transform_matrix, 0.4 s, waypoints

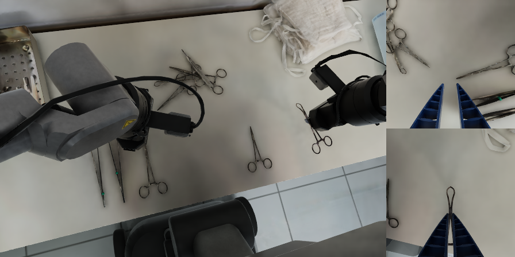R 248 -284 59, 6 3 -100, 31 -95 -1, 6. L 312 138 71, 0 -28 -96, -94 33 -9, 21. Camera 191 172 703, 14 -22 -97, -23 -96 18
right matrix: 0.948 0.312 0.062 0.248 0.311 -0.950 0.029 -0.284 0.068 -0.009 -0.998 0.059; gripper: 0.006
left matrix: -0.344 -0.939 -0.002 0.312 -0.902 0.331 -0.277 0.138 0.261 -0.094 -0.961 0.071; gripper: 0.021

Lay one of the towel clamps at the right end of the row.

right matrix: 0.996 0.066 0.066 0.233 0.065 -0.998 0.020 -0.311 0.067 -0.016 -0.998 0.037; gripper: 0.000
left matrix: -0.004 -0.991 0.133 0.337 -0.976 -0.025 -0.218 0.101 0.219 -0.131 -0.967 0.069; gripper: 0.022
